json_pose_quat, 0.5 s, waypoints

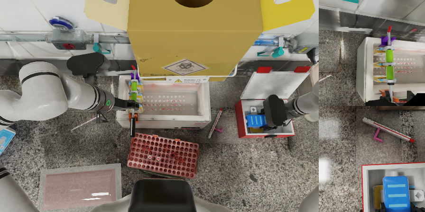R 331 -416 48, 0 10 -100, 100 2 0, 48. L 328 103 233, 17 -30 -94, 0 -95 30, 39. Camera 149 5 845, 29 0 -96, 1 -100 0
{"right": {"position": [0.331, -0.416, 0.048], "rotation": [0.035, -0.698, -0.715, -0.033], "gripper": 0.048}, "left": {"position": [0.328, 0.103, 0.233], "rotation": [0.152, 0.984, 0.014, 0.086], "gripper": 0.039}}

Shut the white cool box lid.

{"right": {"position": [0.331, -0.413, 0.044], "rotation": [0.038, -0.699, -0.713, -0.037], "gripper": 0.062}, "left": {"rotation": [0.152, 0.985, 0.014, 0.084], "gripper": 0.040}}
